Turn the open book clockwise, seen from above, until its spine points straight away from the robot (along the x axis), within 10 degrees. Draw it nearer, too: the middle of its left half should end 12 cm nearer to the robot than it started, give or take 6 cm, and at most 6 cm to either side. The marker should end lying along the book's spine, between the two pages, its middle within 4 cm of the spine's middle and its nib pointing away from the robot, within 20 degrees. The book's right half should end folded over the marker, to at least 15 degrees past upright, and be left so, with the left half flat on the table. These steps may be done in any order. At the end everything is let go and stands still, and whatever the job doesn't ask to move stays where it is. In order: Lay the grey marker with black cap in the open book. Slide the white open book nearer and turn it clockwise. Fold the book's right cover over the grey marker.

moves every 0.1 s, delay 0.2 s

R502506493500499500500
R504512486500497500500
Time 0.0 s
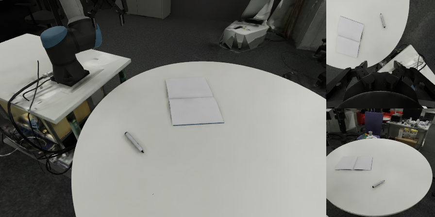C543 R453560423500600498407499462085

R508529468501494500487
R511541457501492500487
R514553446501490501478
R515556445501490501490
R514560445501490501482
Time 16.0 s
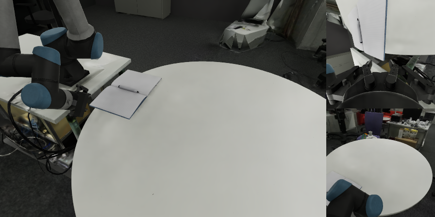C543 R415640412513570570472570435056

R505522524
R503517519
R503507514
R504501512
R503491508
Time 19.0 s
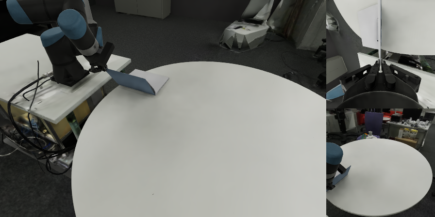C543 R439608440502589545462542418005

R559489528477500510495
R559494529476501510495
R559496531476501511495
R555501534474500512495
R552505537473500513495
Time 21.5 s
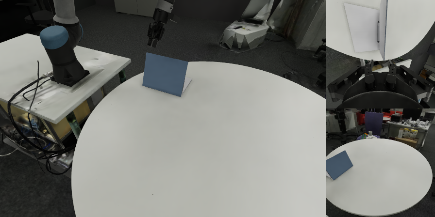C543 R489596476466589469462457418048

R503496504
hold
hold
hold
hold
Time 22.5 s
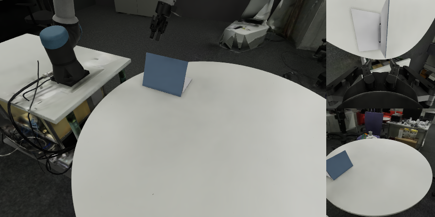C543 R491594478466589469462457418060

hold
hold
hold
hold
hold
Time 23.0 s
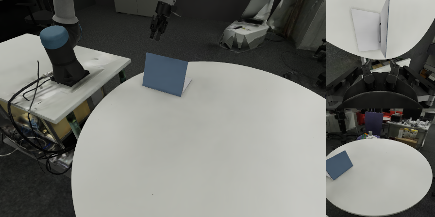C543 R491594478466589469462457418060

done
